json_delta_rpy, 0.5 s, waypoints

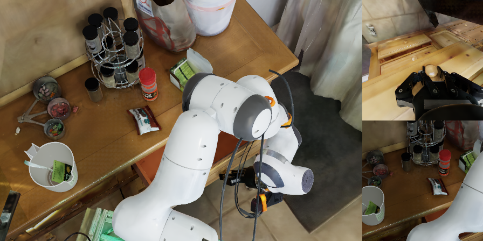R 327 -120 -189, 13 67 -73, -61 64 47, 43. Camera -206 -91 1384, 40 10 -91, 25 -97 0

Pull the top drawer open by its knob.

{"arm": {"position": {"x": -45.9, "y": -54.2, "z": 2.0}, "rotation": {"roll": -0.1, "pitch": 0.0, "yaw": 0.2}, "grip": 0.25}}
